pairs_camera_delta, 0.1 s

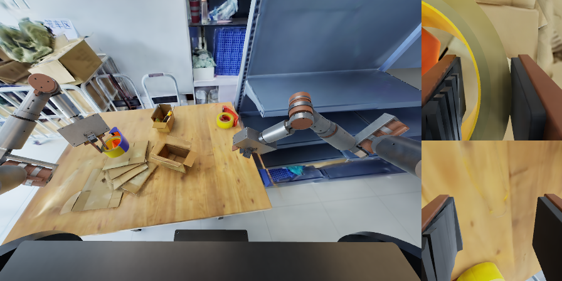R 123 39 614, -45 32 83, -88 -30 -36, 35. L -494 36 629, 34 82 45, -72 54 -44, 20. Base. Head 0 52. Camera 652, 0 -63 -78

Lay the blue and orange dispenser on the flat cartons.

R: position x=+0 y=+0 z=+0 grip=-2 | L: position x=+1 y=+4 z=+9 rotation rx=+0.5 ry=+0.2 rz=-0.1 grip=-20
